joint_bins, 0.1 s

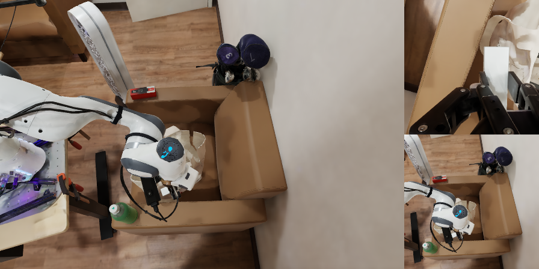R joints -25 38 -2 -90 -4 122 -31, 592 -316 172, -12 -2 -99, -11 99 -1, 29. Camera 646 -557 1054, 13 44 -89, 96 -28 0

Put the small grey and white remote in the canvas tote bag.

129 125 129 123 129 131 129 0
